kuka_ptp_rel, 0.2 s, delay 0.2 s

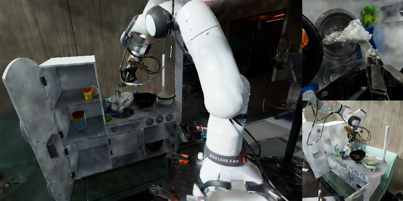R joints -7 28 -35 -90 49 110 -12, 628 -311 209, 36 35 -87, 63 60 50, 9. Camera 17 516 418, 42 -85 -31, -90 -43 -4

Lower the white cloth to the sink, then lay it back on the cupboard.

PTP_REL {A1 0.05, A2 0.02, A3 -0.07, A4 0.00, A5 0.03, A6 -0.02, A7 -0.01}
GRIP(0.1)
